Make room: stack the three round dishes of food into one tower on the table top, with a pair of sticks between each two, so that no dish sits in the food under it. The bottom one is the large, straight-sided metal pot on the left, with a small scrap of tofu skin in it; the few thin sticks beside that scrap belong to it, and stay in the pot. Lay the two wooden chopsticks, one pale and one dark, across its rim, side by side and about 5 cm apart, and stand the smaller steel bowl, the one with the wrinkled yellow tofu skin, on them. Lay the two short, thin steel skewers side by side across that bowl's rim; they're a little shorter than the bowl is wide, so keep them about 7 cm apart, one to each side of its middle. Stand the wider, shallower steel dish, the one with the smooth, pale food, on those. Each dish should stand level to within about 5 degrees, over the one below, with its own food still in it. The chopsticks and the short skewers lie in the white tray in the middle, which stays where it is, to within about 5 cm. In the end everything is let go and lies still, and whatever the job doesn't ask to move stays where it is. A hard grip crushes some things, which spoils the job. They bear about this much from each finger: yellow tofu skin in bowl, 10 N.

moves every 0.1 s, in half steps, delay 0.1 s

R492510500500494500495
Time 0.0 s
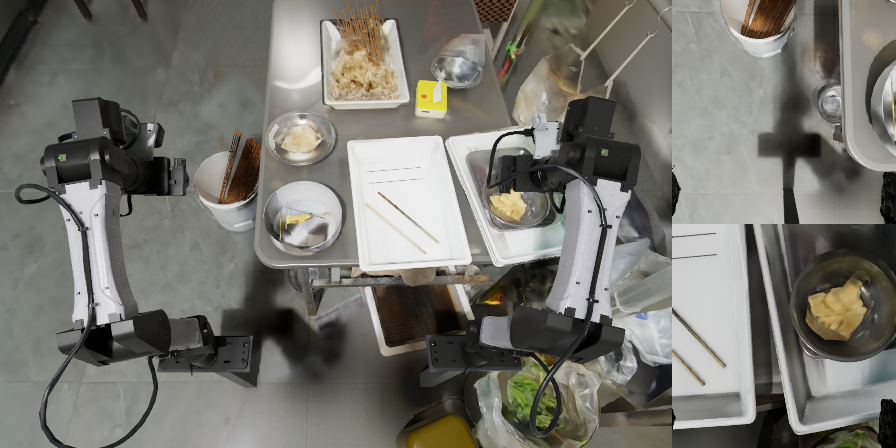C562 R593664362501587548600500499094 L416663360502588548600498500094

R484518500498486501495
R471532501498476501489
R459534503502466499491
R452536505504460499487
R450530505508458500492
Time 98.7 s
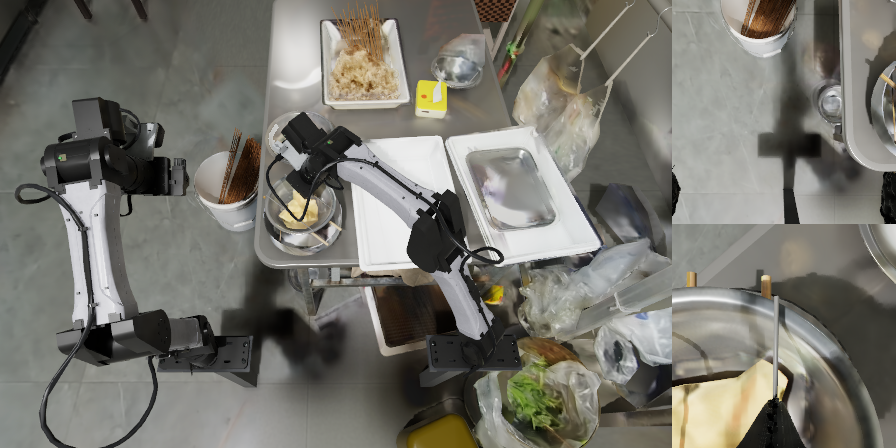C562 R479704385466590528564500577001 L416663360502588548600498500094

R500500500500500500515
R500500500500500500515
R500500500500500500512
hold
hold
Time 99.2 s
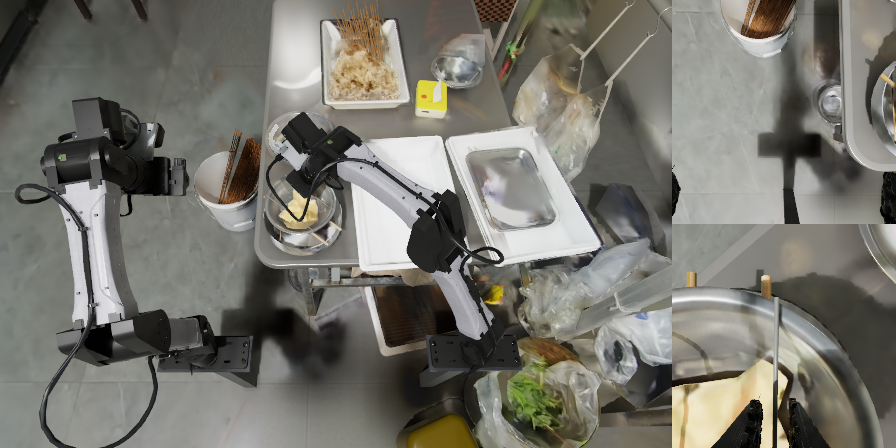C562 R479704385466590528564500577015 L416663360502588548600498500094

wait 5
R502478499503500503500 L510510514497496497500
R505456497506500507500 L519520526494490491500
R511428489511500511500 L533534545488484485487
R520402480514500515500 L535544563485476481487
R523386477517500518500 L532542564487474483493
R532384467520500520500 L530534565491470482491
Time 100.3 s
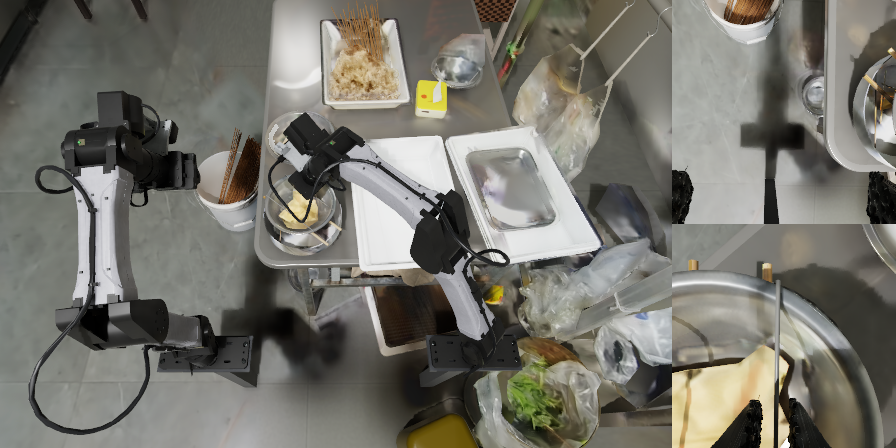C562 R482700383466590528564500577015 L423670367508592539599489505082

R543402453517500518500 L532528564495468481491
R551422443514500515500 L535528567495468481495
R549432442514500515500 L536530571494468479490
R545438443514500515500 L537528571496470478490
R546444440514500515500 L539526570498470476495
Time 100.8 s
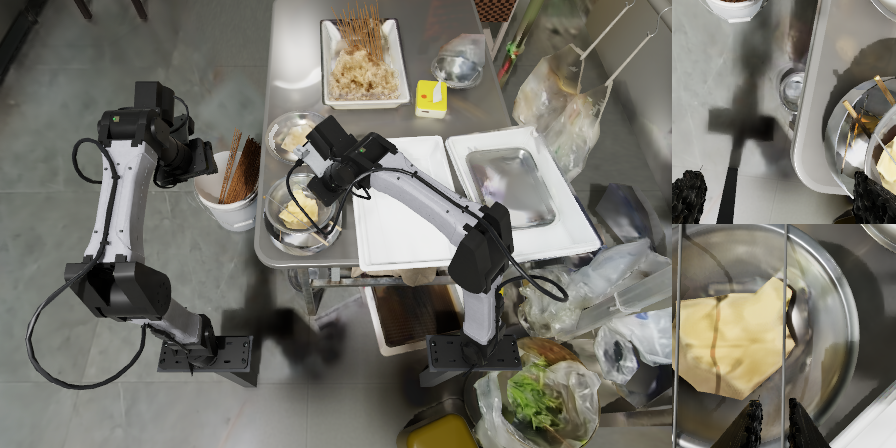C562 R493692372464588530564500577015 L428678376511594533596482521067

R528448459514500515500 L533514553501476479500
R531450461514500515500 L535514555501478479491
R534452458512502513500 L538518558502476477491
R549458443511502511500 L546524564499474473495
R536456455511502511500 L539522554500480477500
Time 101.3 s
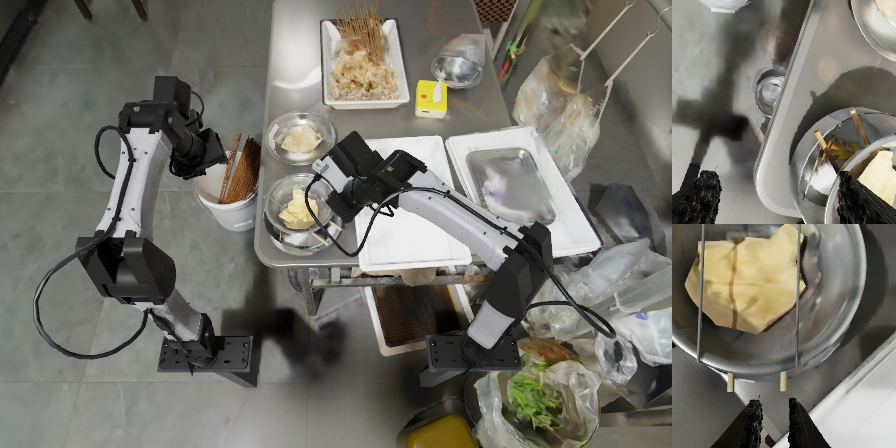C562 R502689362462588530564500577015 L434683384516593533589473535056

R540456454511502511500 L539524554500480477492
R545462451511502510500 L540522558502478477492
R558472439508502506500 L546532562501476473500
R545470451508502506500 L539528552500480477500
R549470450508502506500 L539538554500478477494
